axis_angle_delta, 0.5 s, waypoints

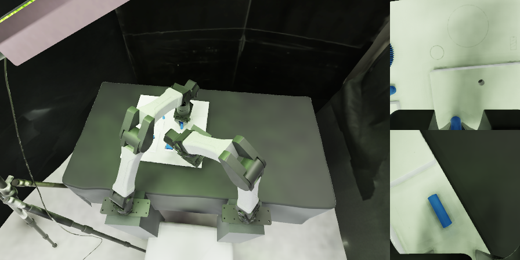R 220 -12 20, 38 -25 -89, -55 -84 0, 60. L 388 50 45, 23 2 -97, -16 -98 -6, 13. Camera -170 -43 932, 52 3 -86, 6 -100 1

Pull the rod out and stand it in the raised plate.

right position: -0.1 0.1 -1.6; rotation: 0.56 0.67 -0.49 1.3; gripper: 6.0
left position: -0.3 0.2 -0.6; rotation: -0.50 -0.66 -0.56 9.5; gripper: 0.0
